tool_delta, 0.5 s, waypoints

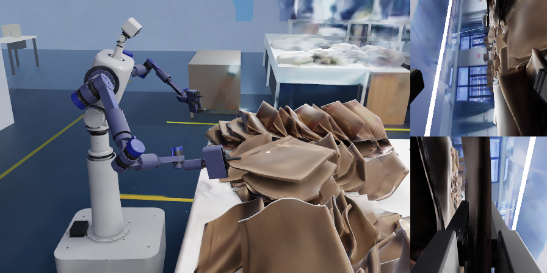R 148 680 1564, 95 -21 -21, -22 -98 -3, 8. L -12 646 2391, 57 -10 -81, 17 99 0, 82. Base. Camera 923, 0 34 94, 100 0 0

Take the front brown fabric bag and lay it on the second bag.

R496492501500500499492 L500500500500500500501 B500500500
